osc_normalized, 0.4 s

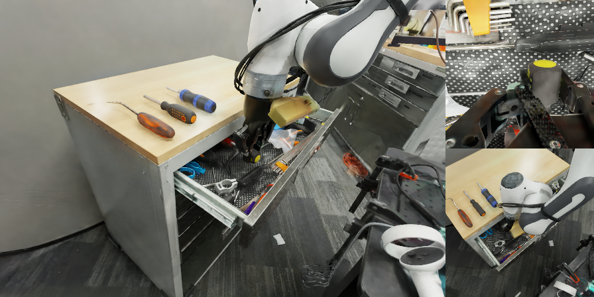R 498 203 -80, -1 1 -100, 12 99 1, 30. Camera 293 609 253, 48 -66 -58, -77 -63 7

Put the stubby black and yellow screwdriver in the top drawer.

[0.007, -0.003, -0.071, 0.000, 0.000, 0.000, 1.00]
